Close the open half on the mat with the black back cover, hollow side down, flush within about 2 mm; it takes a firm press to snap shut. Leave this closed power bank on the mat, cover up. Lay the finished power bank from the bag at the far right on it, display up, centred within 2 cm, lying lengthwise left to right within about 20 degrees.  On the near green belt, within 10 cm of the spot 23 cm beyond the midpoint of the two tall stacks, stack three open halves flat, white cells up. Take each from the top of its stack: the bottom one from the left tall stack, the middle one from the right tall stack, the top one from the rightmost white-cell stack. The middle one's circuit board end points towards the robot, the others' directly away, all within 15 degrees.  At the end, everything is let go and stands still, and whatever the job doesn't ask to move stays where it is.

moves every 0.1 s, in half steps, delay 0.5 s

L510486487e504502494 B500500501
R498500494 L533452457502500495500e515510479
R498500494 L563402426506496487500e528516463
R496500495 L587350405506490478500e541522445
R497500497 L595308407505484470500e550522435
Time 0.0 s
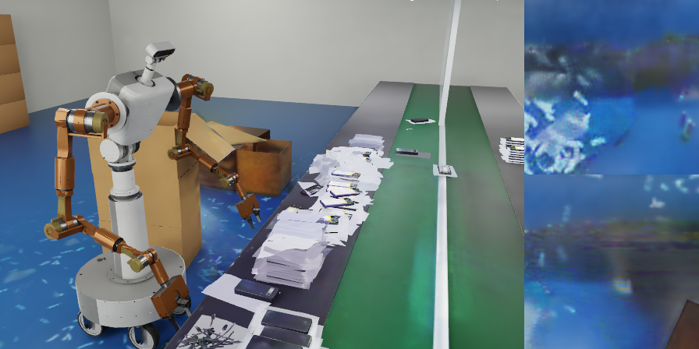C520 R427780612539591484466499406084e320694648 L493783826541590482462499408084e392690872 E500544

L587284421501474465500e552520430
L568278443495468465500e552516430
L545294467490466469500e548512436
L525338486489470477500e538508449
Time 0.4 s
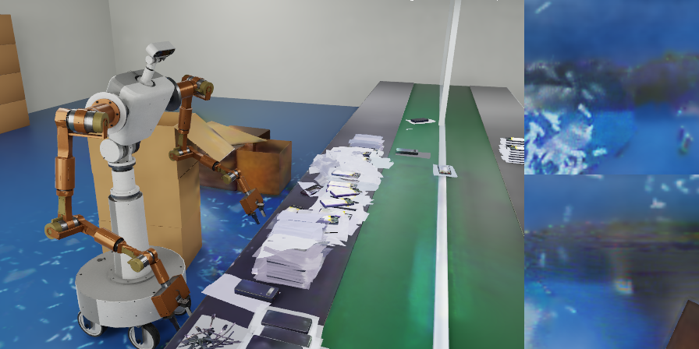C520 R427780613539591484466499406084e320694649 L505764814549586488467506406084e397692866 E500544

L510404494492482486500e524504469
L501466497498494494500e510502487
L499496498
hold
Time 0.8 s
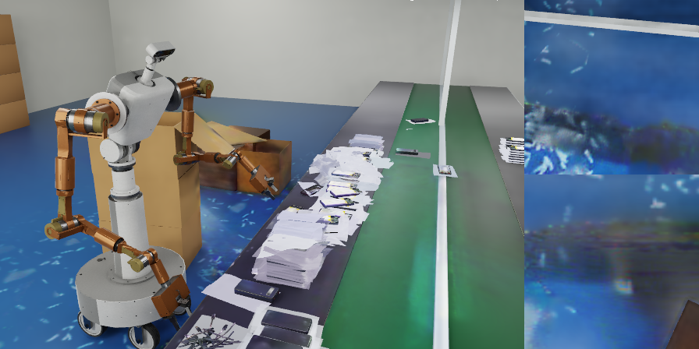C520 R427780613539591484466499406084e320694649 L520718803571571499491508401084e406695855 E500544

hold
hold
L507506495500498504500e513502490
L529518486497490508500e548504479
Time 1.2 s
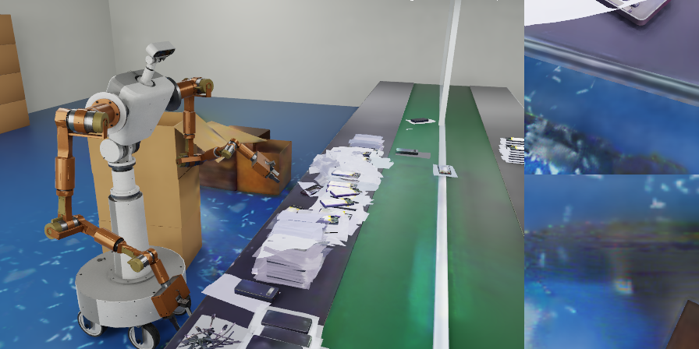C520 R427780613539591484466499406084e320694649 L521706802575566503499505400084e411696849 E500544

L558528473492480512500e592502466
L583532470489472517500e631496451
L604520474489462521500e659482440
L614502483487454522500e676462433
L617476491487448522500e678442433
L607456503489444521500e670424434
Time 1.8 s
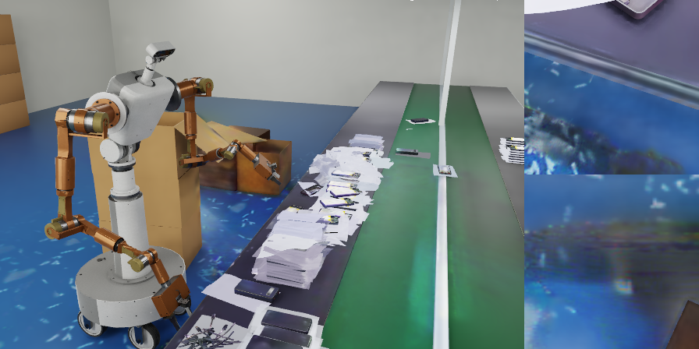C520 R427780613539591484466499406084e320694649 L526710799571570506507502400084e421696845 E500544

L591440507490444519500e652414443
L570436509490452519500e626416453
L549440509492464514500e592428466
L526458505495478509500e553454481
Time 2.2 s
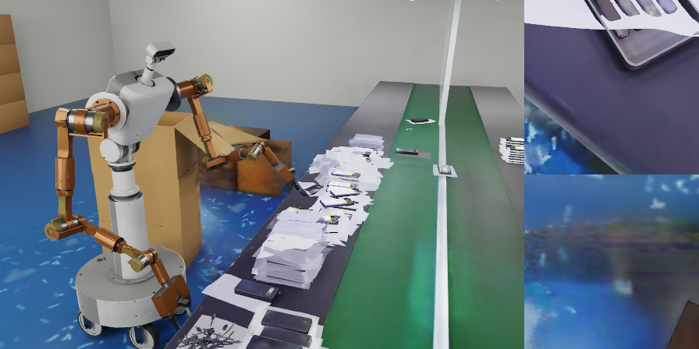C520 R427780613539591485466499406084e320694649 L548713796553582520539497408084e452689833 E500544

L511482500497492503500e522480491
L502496499
hold
hold
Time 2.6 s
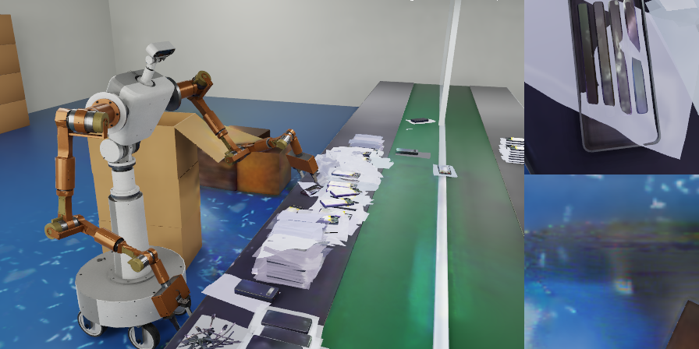C520 R427780613539591484466499406084e320694649 L563701798533590530569498428084e477676824 E500544

hold
L496512495
L493522494
L491528493
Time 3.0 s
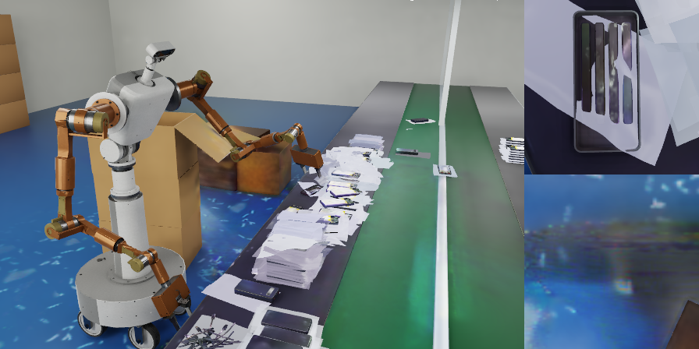C520 R427780613539591484466499406084e320694649 L564699798531590530572498431084e482672822 E500544

L491526493
L491526493501498502500
L491526493
L491526493
L491526493
L493526492
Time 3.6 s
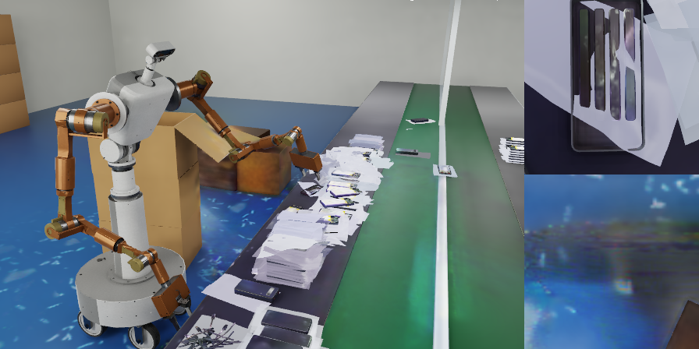C520 R427780613539591484466499406084e320694649 L563704797530591529572498431084e480673822 E500544

L493526492
L491526493
L491526493
L494526496
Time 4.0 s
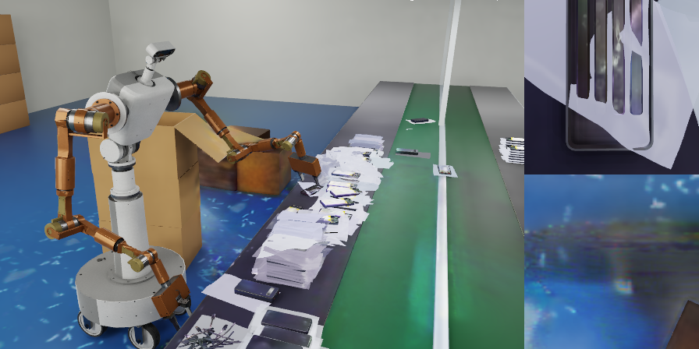C520 R427780613539591484466499406084e320694649 L561710796529591530573499432084e478675822 E500544

L497528499
L498530501
L500528500
L500516500500498500462
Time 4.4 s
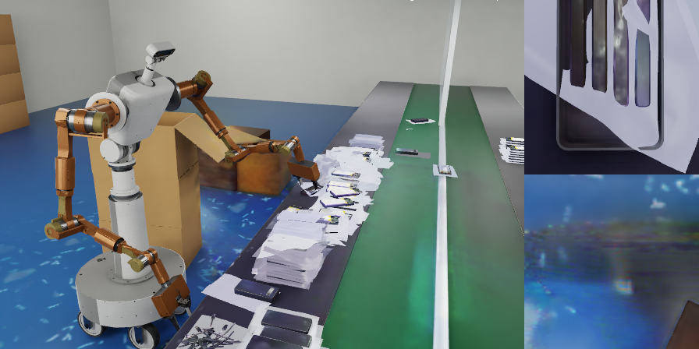C520 R427780613539591484466499406084e320694649 L559715794529591530573499432084e476676822 E500544

L500504500500498500462
L500500500500500500481
L500500500500502500483
L500500500500500500483
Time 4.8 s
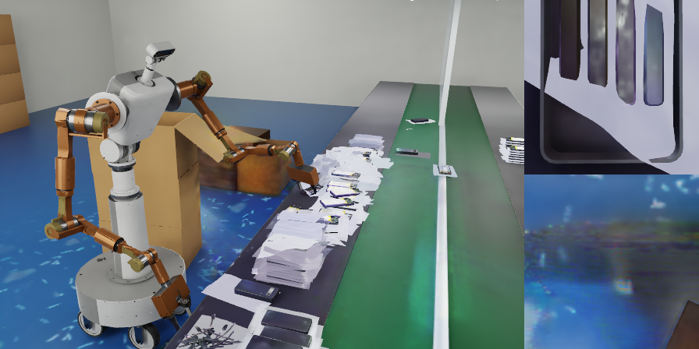C520 R427780613539591484466499406084e320694649 L559721794529591530573499432084e474677822 E500544

L498500501500500500483
L500488500
L500480500
L499466496
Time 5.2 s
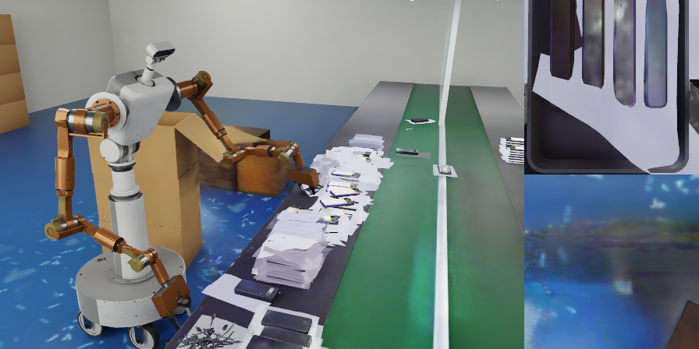C520 R427780613539591484466499406084e320694649 L559722794529591530573499432064e474677822 E500544

L499454492
L496438463488498509490
L493428438476496520490
L495418427470494522490
L495418427468494523490
L495420427468496523490
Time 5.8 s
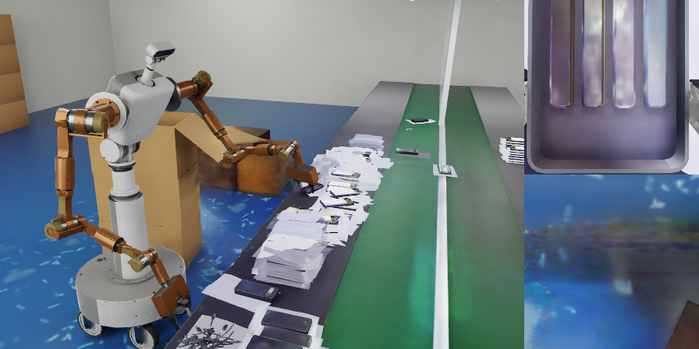C520 R427780613539591484466499406084e320694649 L558716793528591530573500432064e476675820 E500544

L493418428470496522490
L491418428470494522490
L493418428470494522490
L493418428471496524490
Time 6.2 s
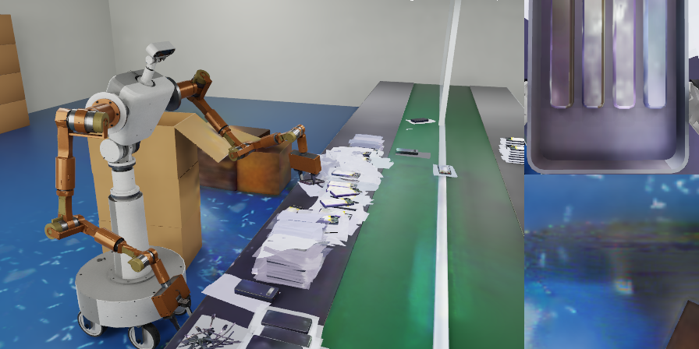C520 R427780613539591485466499406084e320694648 L557701780513598513576499435064e483666811 E500544

L493416428469496525490
L494416429468494523490
L492418430470494522490
L495452459484498513490
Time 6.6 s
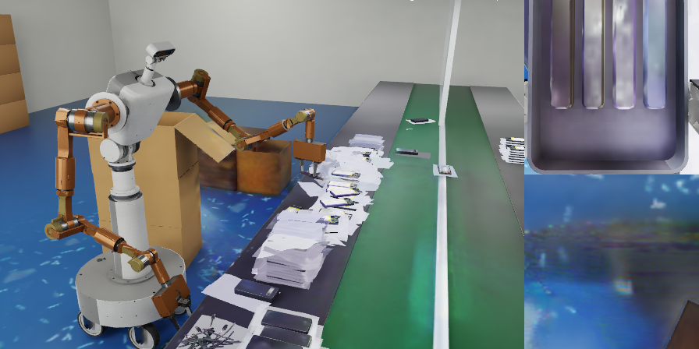C520 R428780613539591485466499406084e320694649 L555685766495599491579498439064e491653802 E500544

L500484489
hold
hold
hold
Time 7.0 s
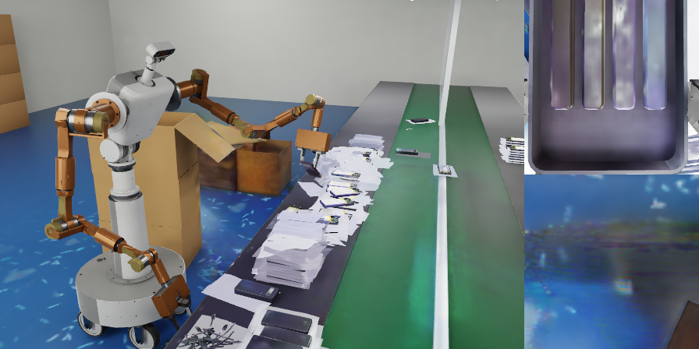C520 R428780613539591485466499406084e320694649 L553668750478592469582500442064e496641796 E500544

R515496522502496499500e510502505
R553484587509482501500e534508517
R602462666516464502500e570514531
R637428739522446500500e604516545
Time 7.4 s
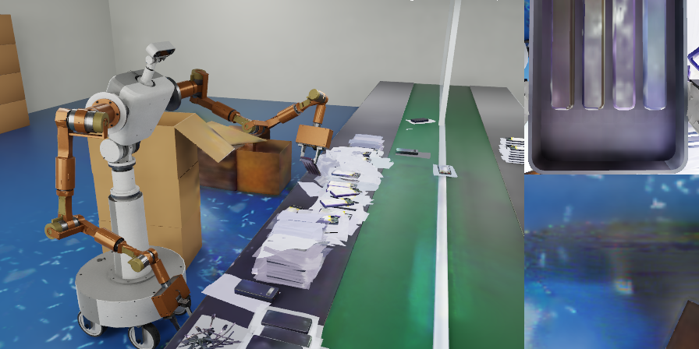C520 R427780613539591485466499406084e322694649 L553666748477591467581499442064e498637794 E500544

R646388788523430497500e625510556
R588422678512458497500e579504536
R575400683509452494500e585496540
R569350759506420493500e621486558
R552384684505446491500e587488541
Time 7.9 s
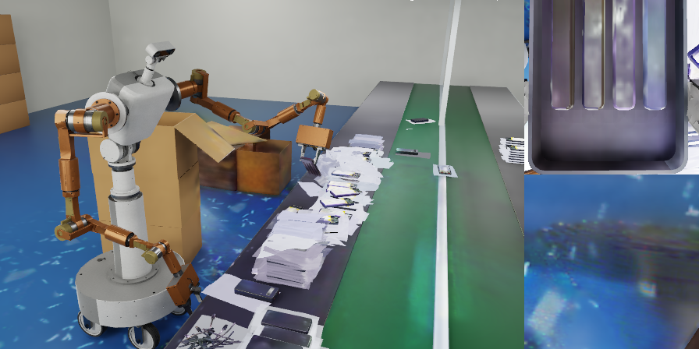C520 R444773643539592503490508401084e332696654 L553666747477591467581499442064e498637794 E500544

R525382660501446491500e585480540
R500346699494422490500e609468554
R487322709492414484500e620456560
R470358654486428486500e598456552
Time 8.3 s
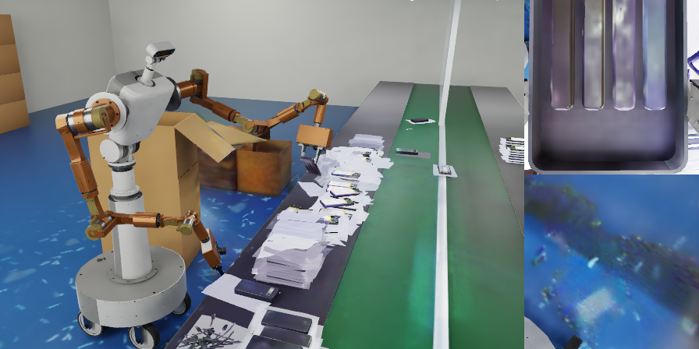C520 R462748693533590529537516408084e352695663 L553666748477591467581500442064e498637795 E500544

R469398600485446489500e573462538
R478440554491468493500e541476523
R491476521497488497500e514490509
R500494504
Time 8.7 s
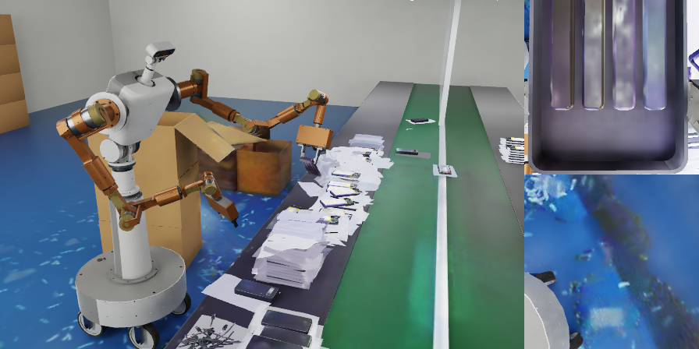C520 R463719731522589540577509437084e373690674 L553666748476591467581500442064e498637794 E500544

R500498500
hold
hold
B504502499
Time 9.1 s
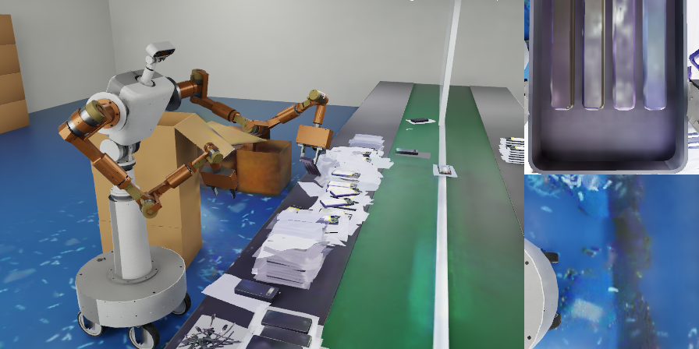C520 R458705745517591539591500460084e384684680 L553666748476591467582500442064e498637794 E500544

B508505498
B512507496
B515510496
B516510496
B517511495
B517510495
B517510495
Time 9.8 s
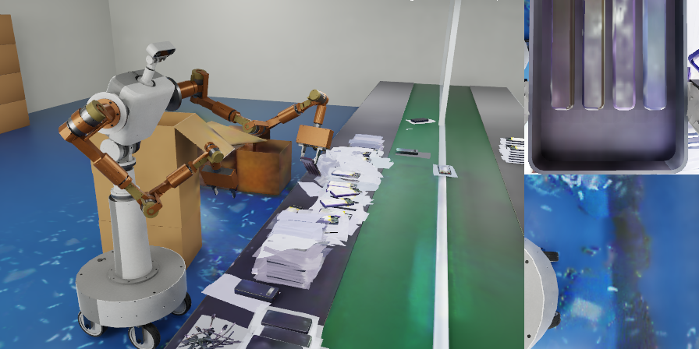C520 R459705745517591539591500460084e386684680 L554666748476591467582500442064e499637794 E500544

B516510495
B516511495
B516511495
B516511495
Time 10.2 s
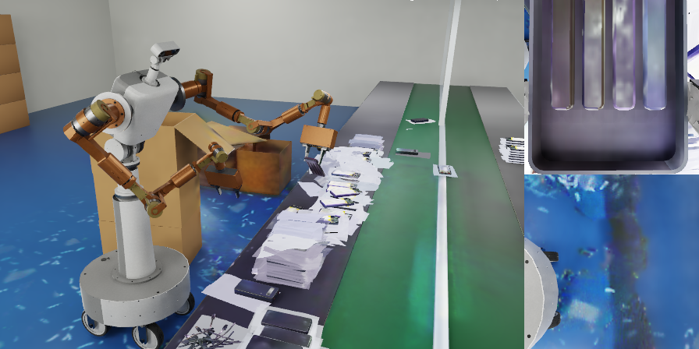C520 R464705744517591538591500459084e390684680 L559666747476591467581500441064e504637794 E500544

B516510495
B516510495
B516510496
B516510496
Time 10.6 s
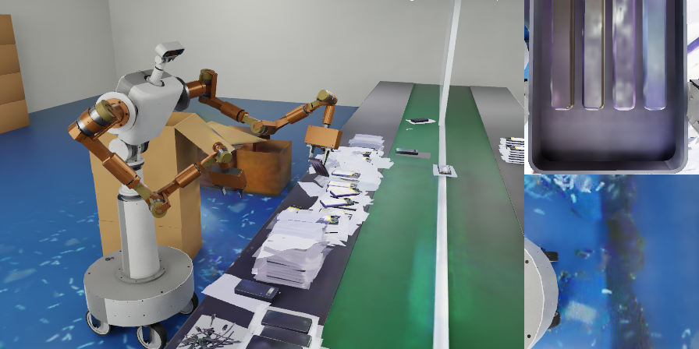C520 R469705744518591538591500458084e394684680 L563666746476591467580500441064e509637793 E500544

B517511495
B517511495
B517511495
B516511495
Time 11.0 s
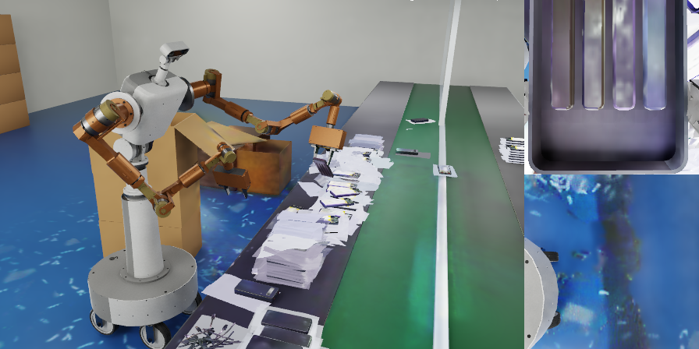C520 R473705744518591538590500457084e398684681 L568666745476591467580500440064e514637792 E500544

B516510495
B516510495
B516510495
B516510495
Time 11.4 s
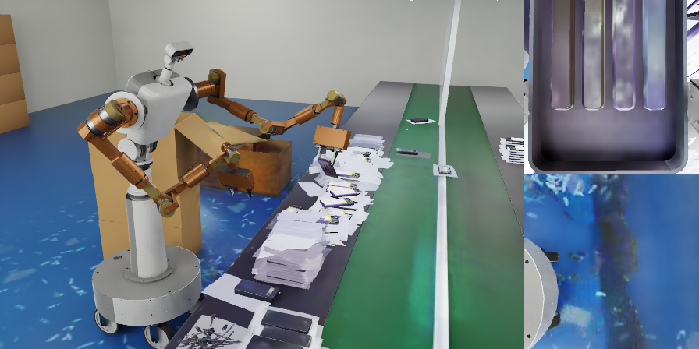C520 R478705743518591538590500456084e402684681 L573666744475591468579500439064e519637791 E500544

B516511495
B516511495
B516511495
B517510495
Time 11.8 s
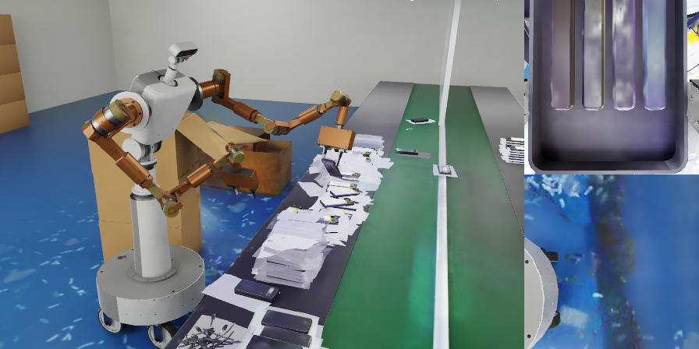C520 R483705743519591538590500455084e406684681 L577666742475591468579500438064e525637791 E500544

B517510495
B517510495
B516510495
B516511495
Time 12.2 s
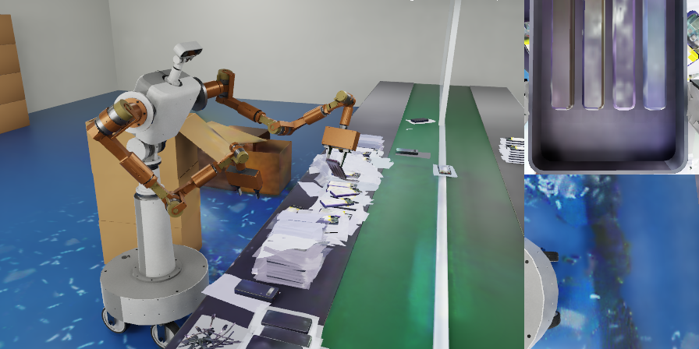C520 R487705742519591538589500455084e411684681 L582666741475591468578500438064e530637790 E500544

B516511495
B516511495
B516510495
B516510495
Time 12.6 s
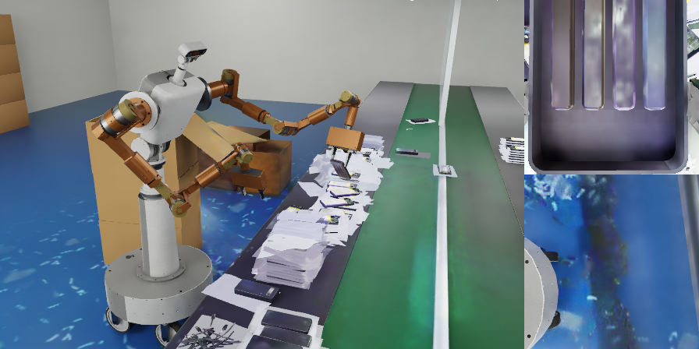C520 R492705742519591537589500454084e415684682 L587666739474591468578500437064e535637789 E500544

B516510496
B516510495
B516511495
B516511495
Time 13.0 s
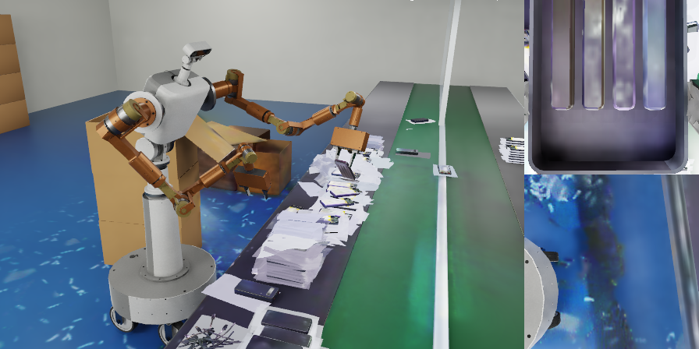C520 R497705741520591537588500453084e419684682 L591666738474591469577500436064e540637788 E500544

B516511495
B517510495
B517510495
B517510495
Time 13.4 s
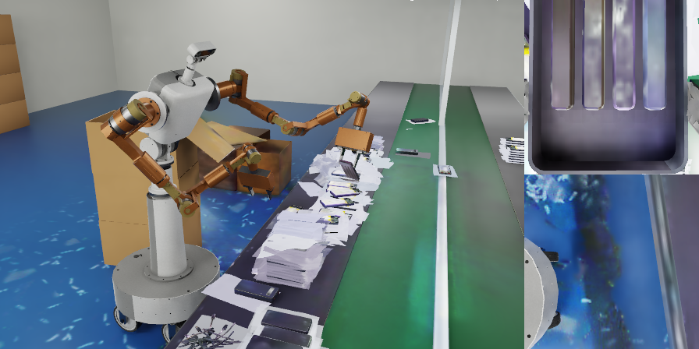C520 R501705740520591537588500452084e423684682 L596666736474591469577500436064e545637787 E500544

B516511495
B516511495
B516511495
B516510495
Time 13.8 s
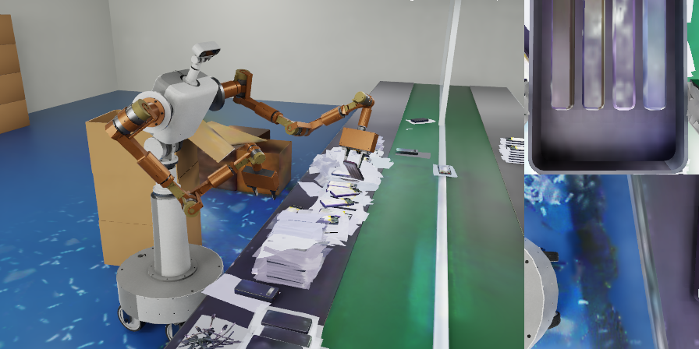C520 R506705740520591537587500451084e427684682 L601666735474591469576500435064e550637785 E500544

B516510495
B516510496
B516510495
B516511495
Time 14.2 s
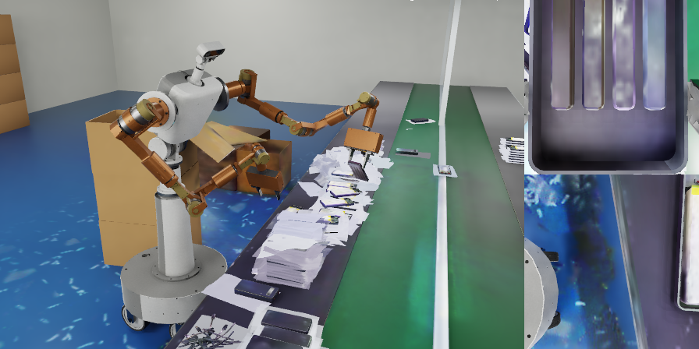C520 R511705739521591537587500451084e431684682 L605666733473591469575500434064e555637784 E500544

B516511495
B516511495
B516510495
B516510495
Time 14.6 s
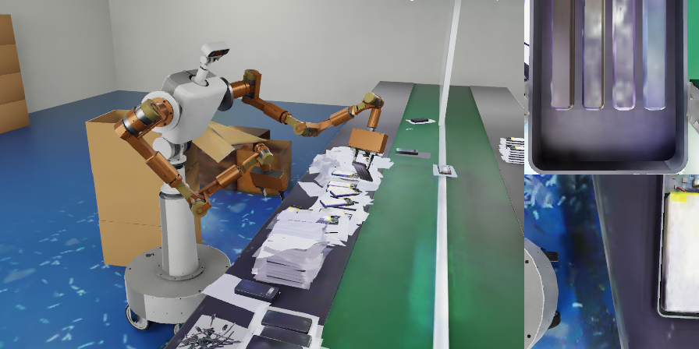C520 R515705738521591537587500450084e435684682 L610666732473591469575500434064e560637783 E500544

B516510495
B516511495
B517511495
B517511495
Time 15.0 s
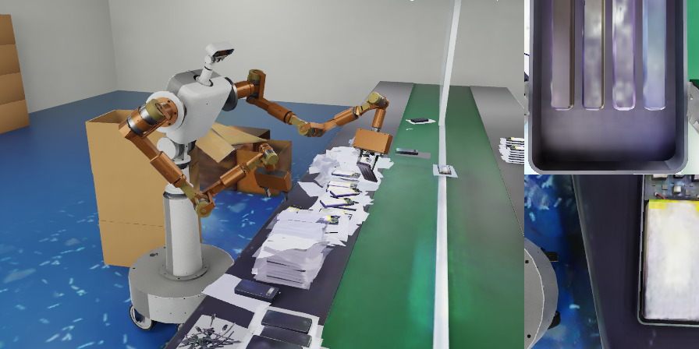C520 R520705737521591536586500449084e439684682 L614666730473591470574500433064e565637782 E500544

B517510496
B516510496
B516510495
B516511495
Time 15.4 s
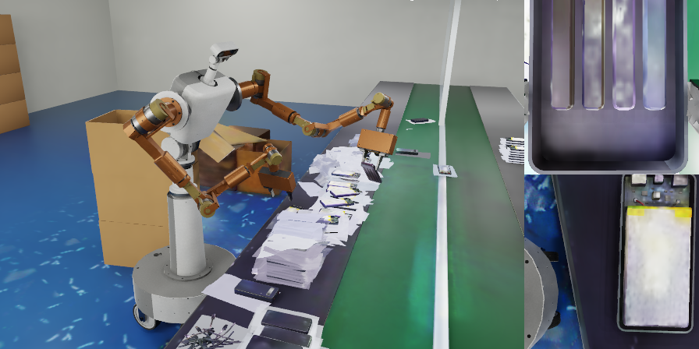C520 R524705736522591536586500448084e443684681 L619666728472591470574500432064e570637780 E500544

B516511495
B512508496
B508505498
hold
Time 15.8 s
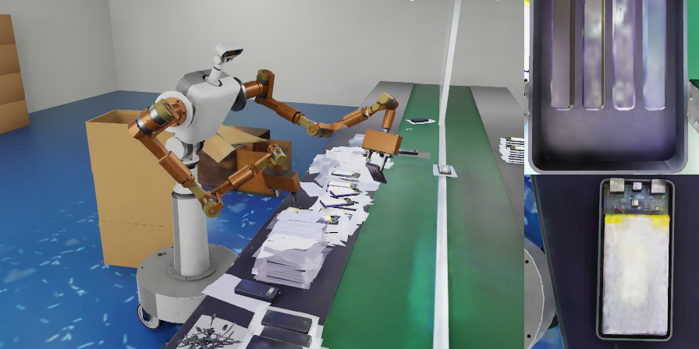C520 R529705735522591536585500448084e448684681 L623666726472591470573500432064e575637779 E500544

hold
hold
hold
R509490500507502496500e497502495
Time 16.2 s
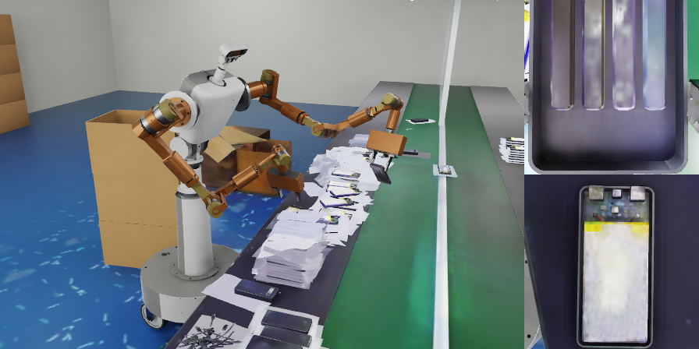C520 R533705735522591536585500447084e451684681 L627666725472591470572500431064e579637778 E500544

R534460495524508489500e492506486
R562418479544518477500e485512474
R583374448559528466500e477516463
R588340408566534458500e471518457
R582314366566538451500e469518453
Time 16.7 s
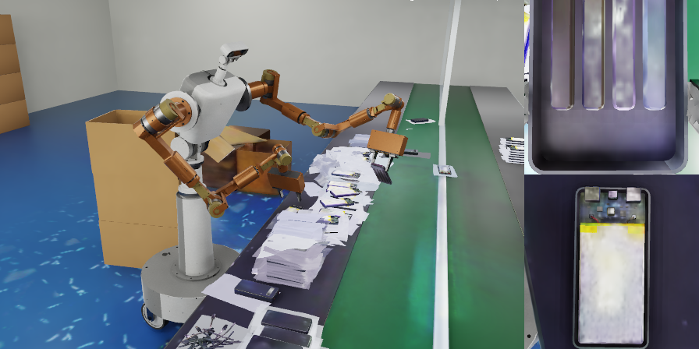C520 R534704735523590537585500447084e451685680 L628666725472591470572500431064e580637778 E500544

R558310336562540451500e468516452
R531324328550538455500e470514455
R507360351538530465500e477510464
R497416405522518478500e485506478
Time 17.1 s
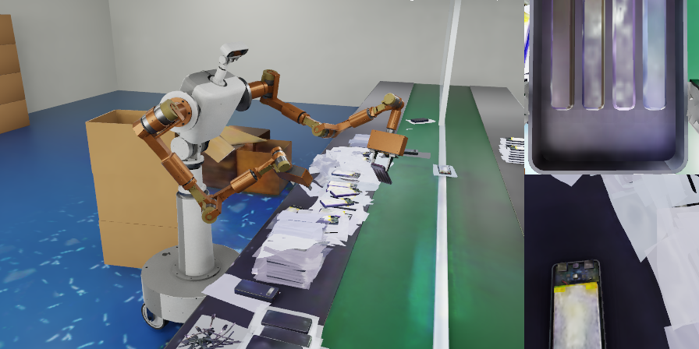C520 R550678725550560562574506433084e447687674 L628666725472591470572500431064e580637778 E500544

R497470463508508491500e492502491
R499494494
hold
hold
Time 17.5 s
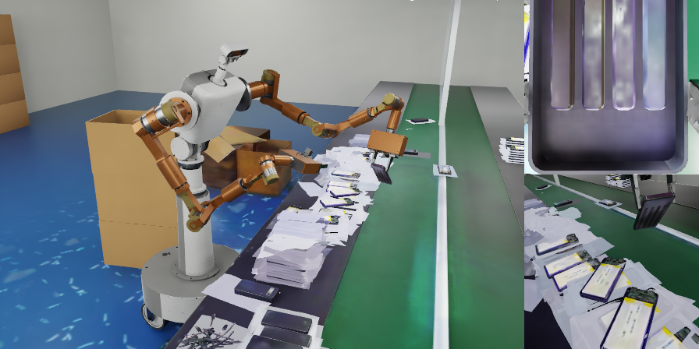C520 R559642691580514559557513419084e442690666 L628666725472591470572500431064e580637778 E500544

hold
L493500492497500502490e497504499
L472502475490500510490e491510496
L445504453481502520490e484518493
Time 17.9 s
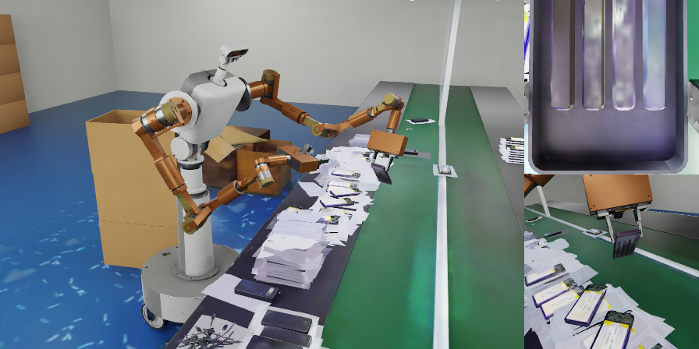C520 R558638686582509556555514418084e441691664 L628666724472591470572500431064e580638778 E500544

L419500435475504528490e475524489
L399492424469506538490e469528486
L385480420466506545490e464532486
L381464425464506550490e458536487
L380450435462506554490e455538486
L389438446463506556490e451538487
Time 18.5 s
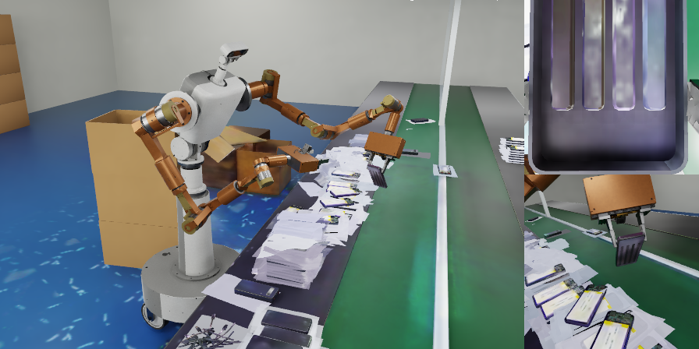C520 R558638686582509556555514418084e441691664 L617666716460583460571501430064e577641777 E500544

L402432461464508555490e454534487
L418428478469508550490e456530491
L437432490473506545490e458528492
L455442498477506541490e465522495
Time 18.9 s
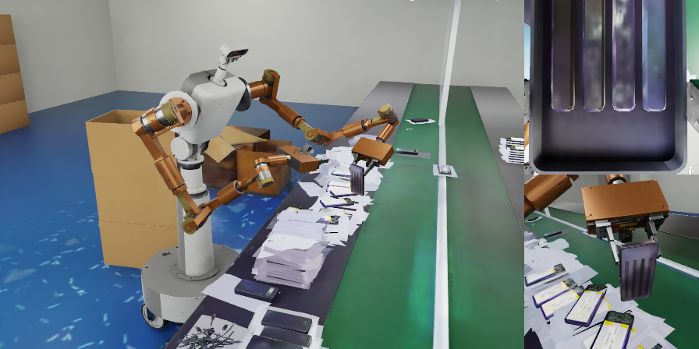C520 R558638686582509556555514418084e441691664 L593658700434550444567507426064e569648774 E500544

L470456503483504530490e475516496
L484474504491502517490e485510497
L494490501497502506490e495502499
hold
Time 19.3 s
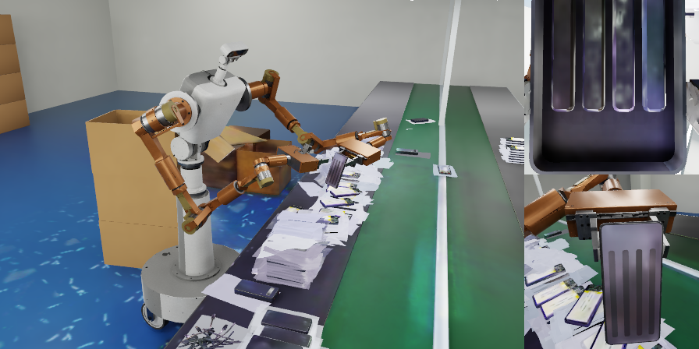C520 R558638686582509556555514418084e441691664 L575644694420508441560512421064e560654772 E500544

hold
hold
hold
R521512513e508496509
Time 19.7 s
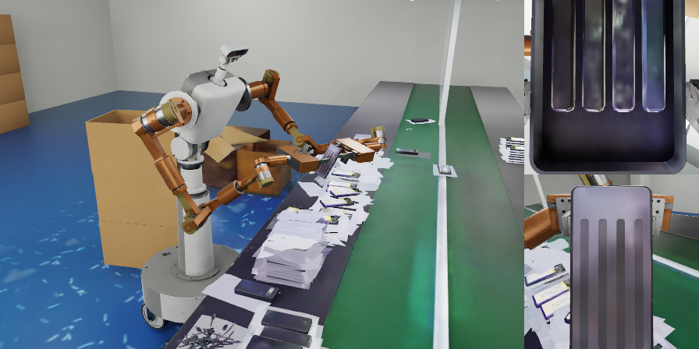C520 R558638686582509556555514418084e441691664 L571637695418491443556514418064e555657771 E500544

R561534543498502504500e521490532
R566540555496502505500e524488537
R532516532e512494521
R507504508
hold
